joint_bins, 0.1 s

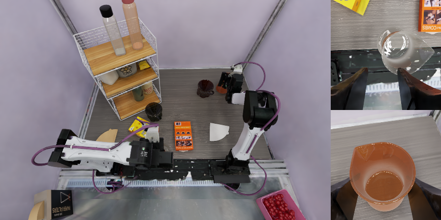R joints -7 115 60 39 3 1, 540 -378 100, 94 -17 -29, -18 -98 0, 68. L joints -93 76 63 -75 -34 -91, 56 84 162, 56 -6 -83, -3 -100 5, 44. Camera -112 15 855, 49 2 -87, -1 -100 -3

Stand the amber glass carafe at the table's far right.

128 128 128 128 128 128 98 128 128 128 128 128 128 129
